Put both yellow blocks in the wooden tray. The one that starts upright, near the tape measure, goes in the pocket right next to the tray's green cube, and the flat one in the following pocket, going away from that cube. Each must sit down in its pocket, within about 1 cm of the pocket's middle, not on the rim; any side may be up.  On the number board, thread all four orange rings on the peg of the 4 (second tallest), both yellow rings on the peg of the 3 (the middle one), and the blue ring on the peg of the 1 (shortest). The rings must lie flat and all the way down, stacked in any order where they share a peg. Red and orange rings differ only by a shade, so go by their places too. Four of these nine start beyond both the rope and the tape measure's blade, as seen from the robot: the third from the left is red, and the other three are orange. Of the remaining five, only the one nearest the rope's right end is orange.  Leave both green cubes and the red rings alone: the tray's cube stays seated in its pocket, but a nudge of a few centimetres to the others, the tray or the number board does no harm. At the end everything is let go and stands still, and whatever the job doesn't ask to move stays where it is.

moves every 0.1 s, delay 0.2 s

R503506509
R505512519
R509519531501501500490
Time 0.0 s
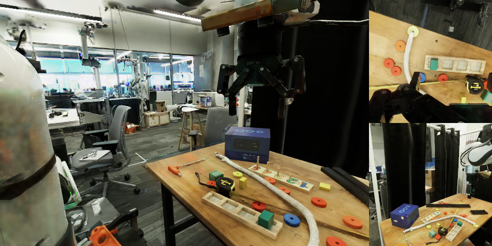C512 R534519334498600496422501563083e433421284

R511525540501502500490
R512526542501503500493
R514526543501503500494
R515525544501503500494
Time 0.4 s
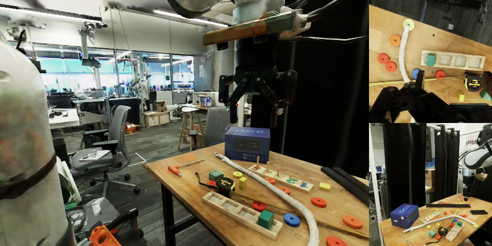C512 R536525342498600496422501563073e438420288

R517525545501503500493
R517527545501503500494
R517528545501503500493
R517529545501503500493
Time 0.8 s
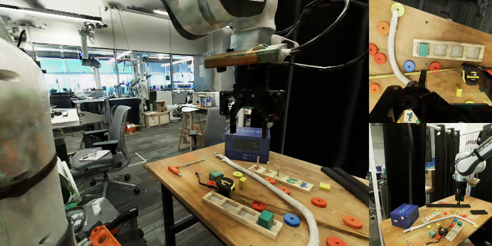C512 R538533354498600497423501564066e447419296

R514520533
R514521533501503500493
R514522535501503499493
R515526540501503499495
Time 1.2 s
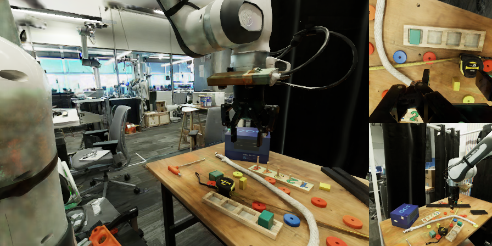C512 R541541363498600497424501564058e456419305

R514531542501503500494
R514535543501503500494
R515537542501503500495
R513526531501503500500
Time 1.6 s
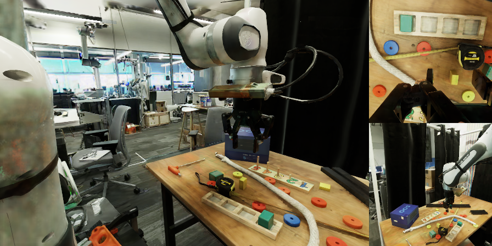C512 R544549373499600498424501565046e463422313

R513528529501503500493
R513529529502503500493
R512532531502503499495
R510527526502503500500
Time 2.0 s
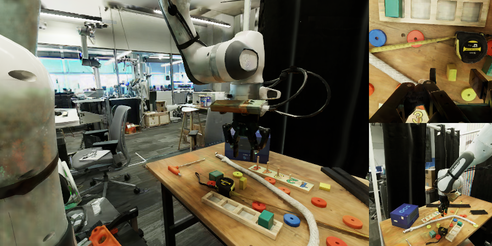C512 R546559380499600498425501566039e470425321

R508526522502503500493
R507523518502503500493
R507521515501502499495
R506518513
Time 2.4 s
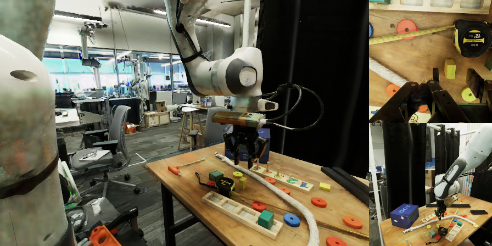C512 R547567385499600498426500567032e475429327

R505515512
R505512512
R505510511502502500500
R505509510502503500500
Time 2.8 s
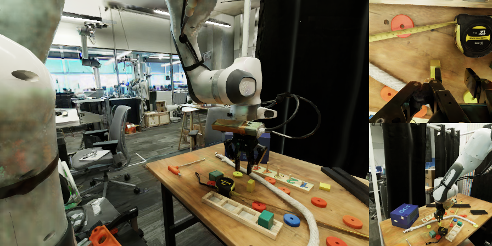C512 R548573387499600498426501567032e478432331

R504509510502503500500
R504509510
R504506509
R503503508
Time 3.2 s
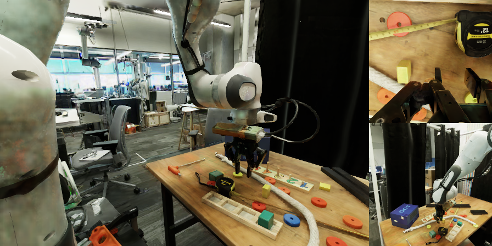C512 R548575388499600498426501568032e479433332

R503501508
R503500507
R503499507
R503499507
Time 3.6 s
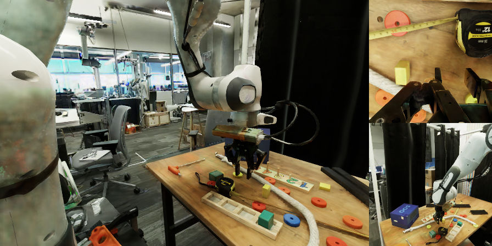C512 R548576388499600498426501568032e480434333

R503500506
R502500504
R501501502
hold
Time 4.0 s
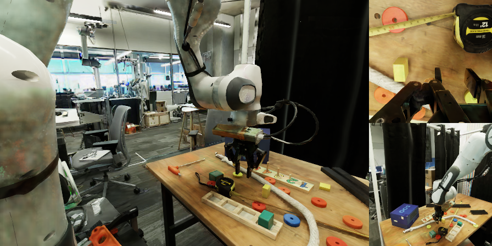C512 R549576390500600500427500569032e480434333

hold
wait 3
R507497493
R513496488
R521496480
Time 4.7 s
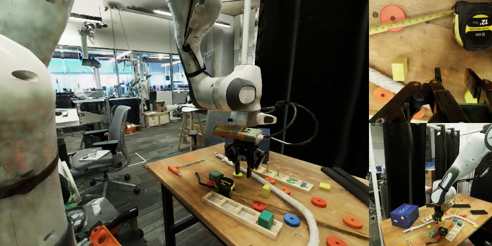C512 R549576390500600500428500569032e481435333

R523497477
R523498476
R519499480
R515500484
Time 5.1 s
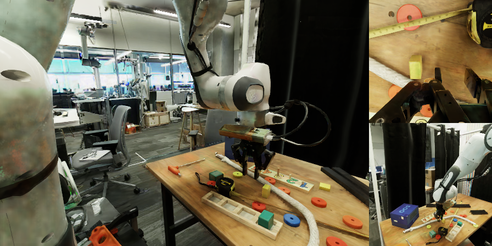C512 R556575384500600500429500571032e482435332

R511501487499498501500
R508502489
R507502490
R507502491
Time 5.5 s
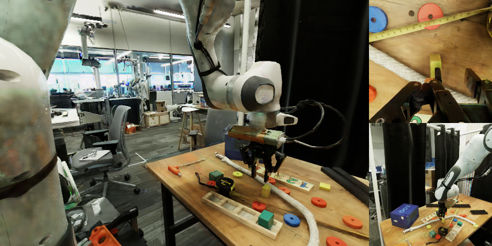C512 R560575381501600500430500571032e484435330

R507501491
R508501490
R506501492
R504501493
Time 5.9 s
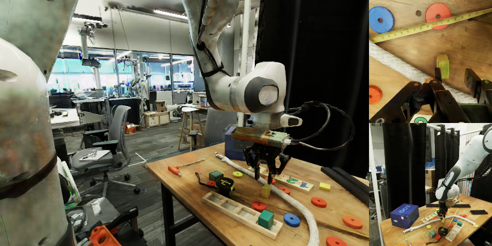C512 R562576379501600500430500571032e485436330

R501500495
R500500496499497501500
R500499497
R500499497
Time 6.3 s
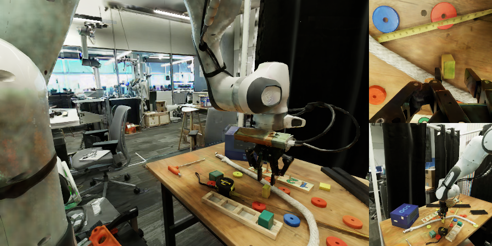C512 R563576378501600500430500571032e486436330

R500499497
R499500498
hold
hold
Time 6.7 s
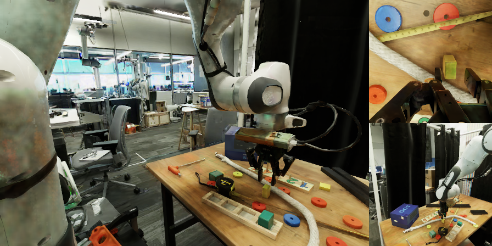C512 R563576377500600500428500570032e486436330

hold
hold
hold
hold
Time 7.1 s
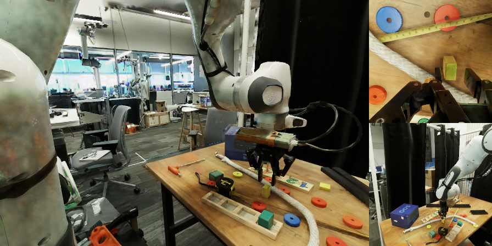C512 R563576377500600500428500569032e486436330

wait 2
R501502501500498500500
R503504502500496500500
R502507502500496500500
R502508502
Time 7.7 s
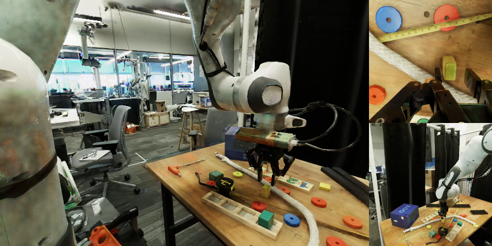C512 R563576377500600499427500569032e486436331

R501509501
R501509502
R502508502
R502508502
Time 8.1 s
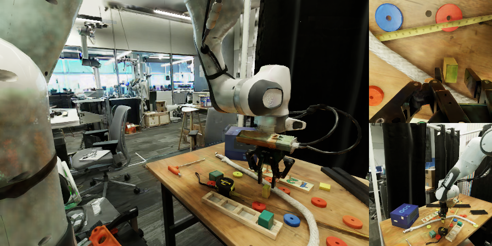C512 R563579377499600498426500567032e487437331

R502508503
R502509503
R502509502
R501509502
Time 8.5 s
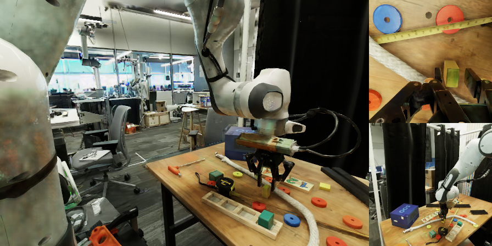C512 R563581377499600498426500567032e488438332

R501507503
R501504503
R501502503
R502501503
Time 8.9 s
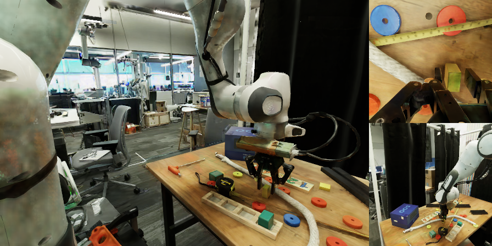C512 R563583376498600498426500567032e489439333

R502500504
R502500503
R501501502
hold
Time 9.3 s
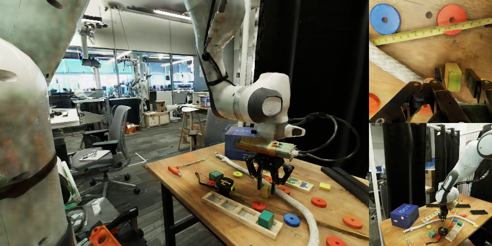C512 R563583377499600498426501567032e489440333

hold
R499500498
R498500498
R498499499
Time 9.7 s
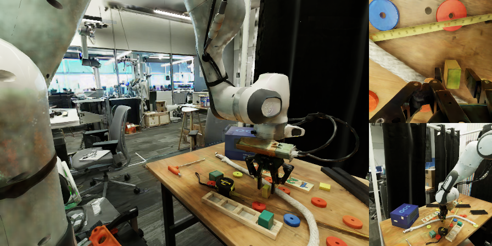C512 R564583378500600499426500567032e489440333

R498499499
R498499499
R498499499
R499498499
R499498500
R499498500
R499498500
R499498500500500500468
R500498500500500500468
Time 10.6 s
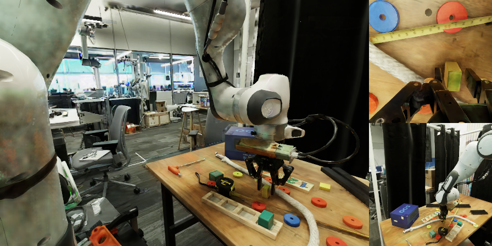C512 R563584377500600500426500567032e489440333

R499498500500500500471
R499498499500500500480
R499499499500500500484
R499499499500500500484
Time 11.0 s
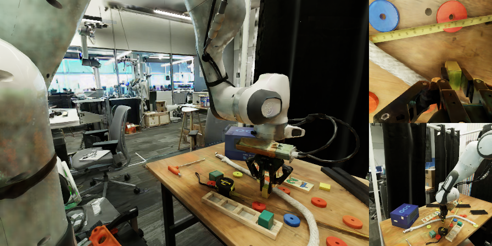C512 R563583377500600500426500567016e489440333

R500500500500500500484
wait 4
R501491500
R501481500
R496471496
R490464490
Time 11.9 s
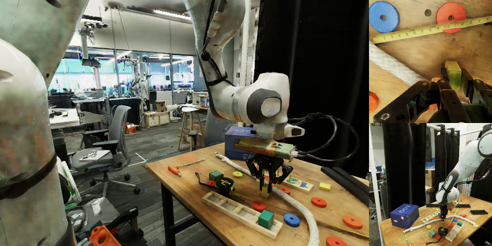C512 R564582378501600500426500567016e488438331

R478468478499501501490
R470473468
R468481466
R465489463498501501490
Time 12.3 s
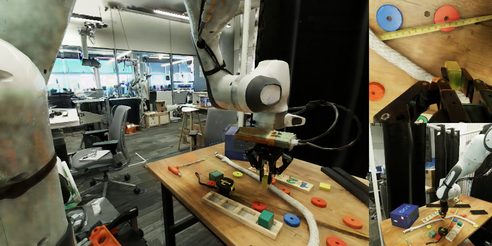C512 R561573375501600502426500567016e483433327

R465493462
R467496463
R469500464499501499490
R473502468
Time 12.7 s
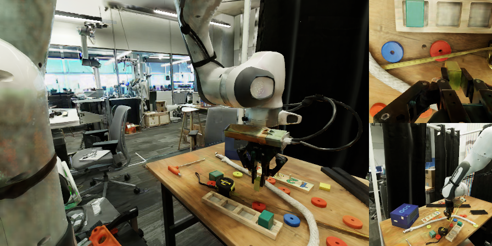C512 R550571365499600501427499569016e476428321

R478502472
R483502476
R491500483
R496503488
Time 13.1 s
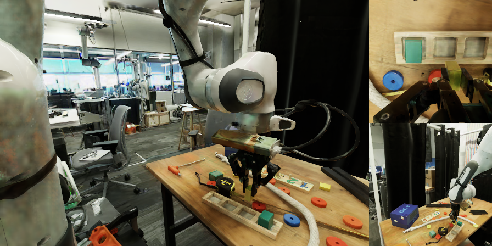C512 R542573358498600501428498570016e472425318

R500506492
R502508494
R503509494
R504510495
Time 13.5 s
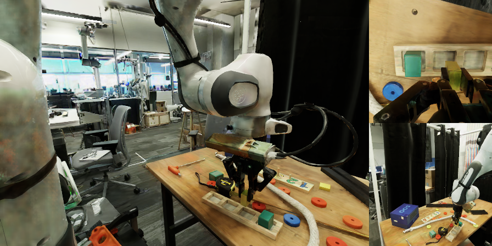C512 R539574355499600501428499569016e471424316

R505512496
R505514496
R505512497
R506510498
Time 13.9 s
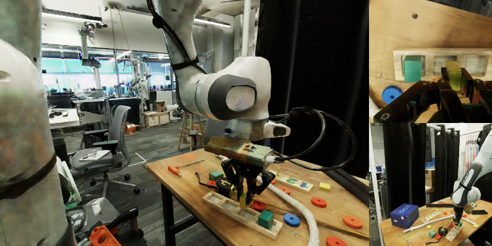C512 R539576354499600501428499569016e472425317

R506507499
R507505500
R507504500
R507504500
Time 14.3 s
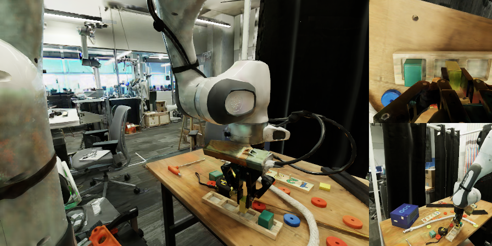C512 R538577354500600500428499569016e473425318

R506504500
R505503501
R505502502
R504501502
R502500501
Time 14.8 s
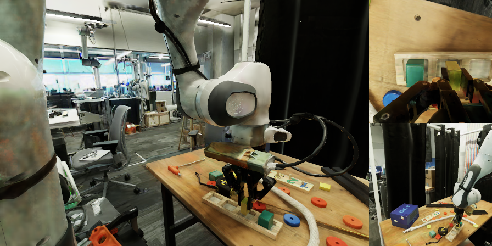C512 R539578353500600500428500569016e473426318

hold
hold
hold
hold
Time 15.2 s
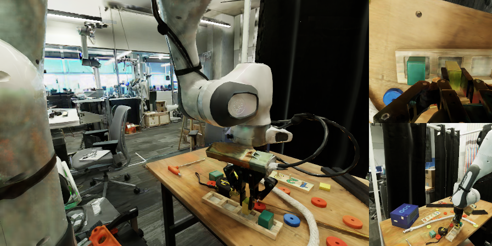C512 R540579354500600500428500569016e474426319

R500500501
R501501501
R501502501
R501503501
R500503501
R500503501
R500503501
R501503502
R501503502
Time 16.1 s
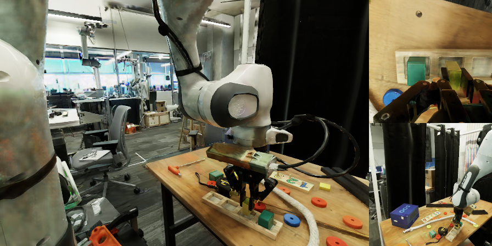C512 R540579354500600500428500569016e475426319

R501503502
R501503501
R501503501
R501503501
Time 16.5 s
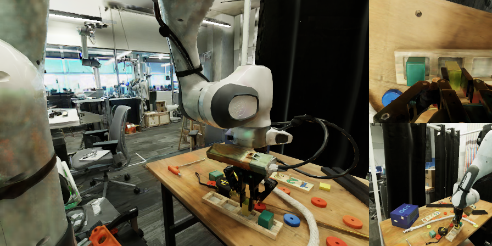C512 R540580354500600500427500569016e475427319

R500504501
R500504501
R500504501
R500504501
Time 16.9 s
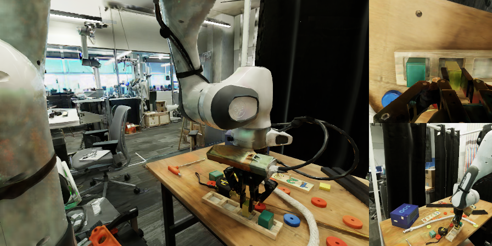C512 R540581354500600499427500569016e476427320

R501504501
R501504502
R501504502
R500504502
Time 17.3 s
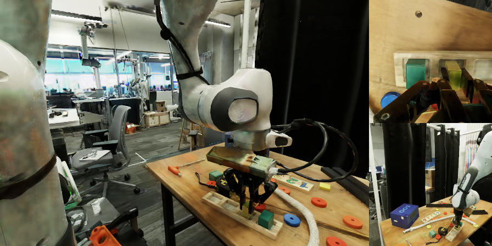C512 R540582354500600499427500569016e476427320

R500504501
R500503501500501500515
R500502501500501500515
R500501501501501500515
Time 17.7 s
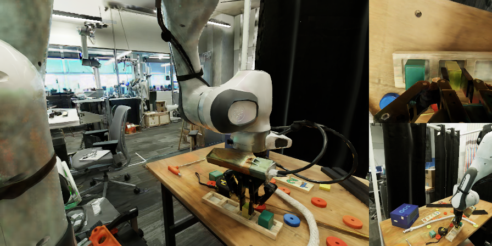C512 R540583354500600499427500569016e477428321

R500501501501501500508
hold
hold
hold
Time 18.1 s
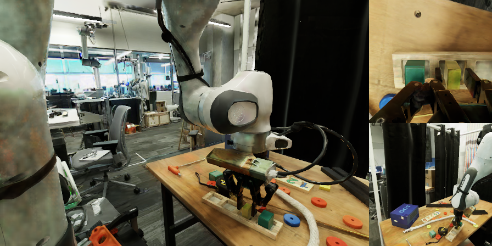C512 R540583354499600500428500569031e477428321

hold
hold
hold
hold
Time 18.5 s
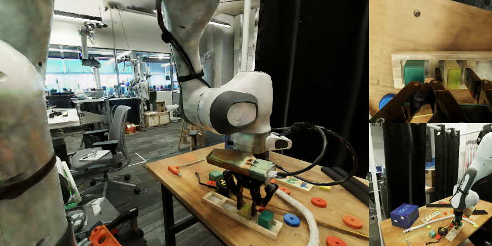C512 R540583354499600500428500569031e477428321

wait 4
R500488500
R500477501
R508468510500503500500
R514462519499505500500
R521467528499507500505
R525476533498508501505
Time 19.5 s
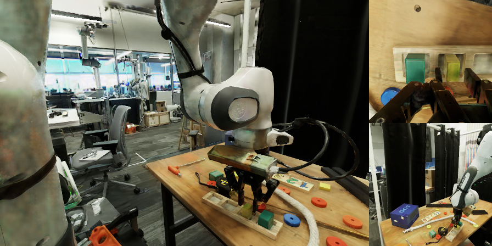C512 R543578357500600502429499570031e476427320

R527486536497508501500
R520494526497506501500
R522501527496506501500
R524504528496507502500
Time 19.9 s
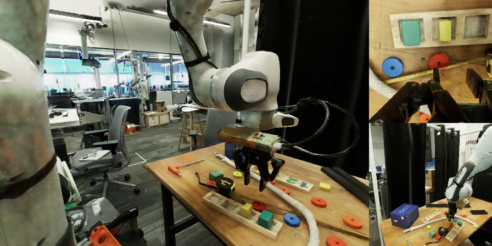C512 R550571367501600503433498574036e476427321

R528503534496508502500
R523503528496507501500
R524503530497507501506
R525503531497508501506
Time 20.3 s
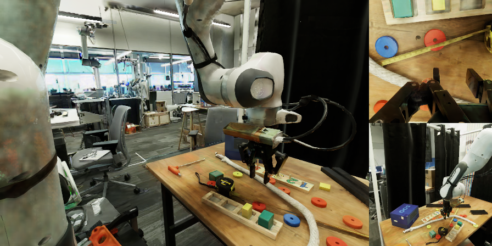C512 R557571375501600503437498578036e480431326

R529502535497508501505
R523501529497507502500
R523504530497507502500
R522507530497507502500
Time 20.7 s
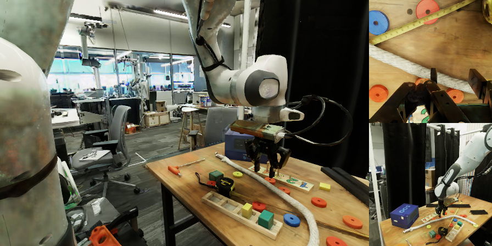C512 R565571384501600503441499581042e484436331

R522507530497508501500
R519507528497507501500
R514506522497506501500
R511508516497505501505
